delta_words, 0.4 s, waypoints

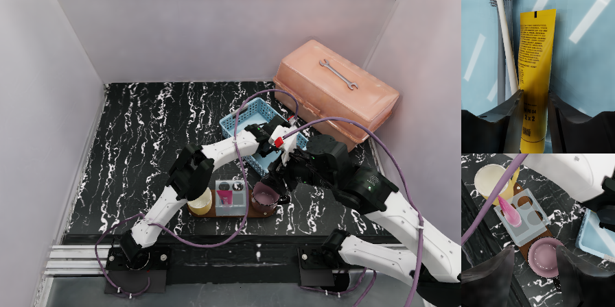R 99 660 333, -75 49 45, 52 1 85, 45. L 120 915 578, 22 80 56, 52 39 -76, 23. Camera 943, 0 86 51, 100 0 0

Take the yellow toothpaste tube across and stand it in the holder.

R open 1 L right 11 up 41 away 4 tipaway 2 cw 3 tipright 4 close 23
